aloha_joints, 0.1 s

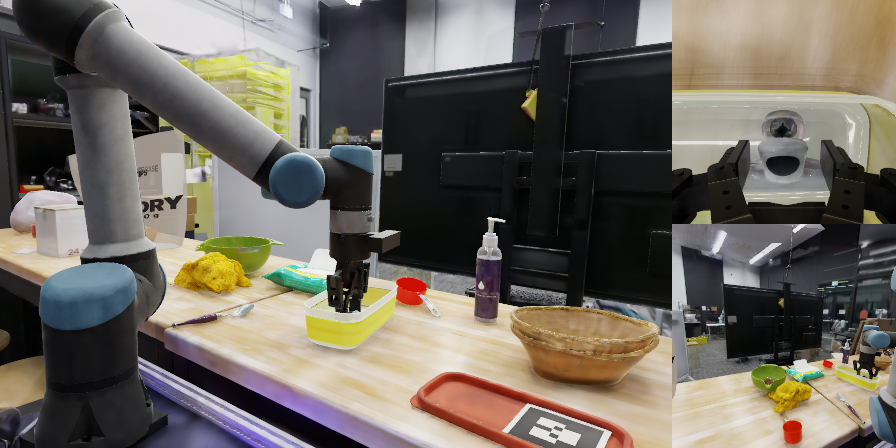R joints -236 -95 129 -125 -90 34, 326 -248 39, 0 1 -100, -100 0 0, 50. Camera -390 -574 308, 89 44 -13, 45 -90 2
[-4.128, -1.654, 2.259, -2.176, -1.566, 0.586, 0.58]

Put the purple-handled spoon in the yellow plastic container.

[-4.127, -1.661, 2.253, -2.162, -1.567, 0.587, 0.58]
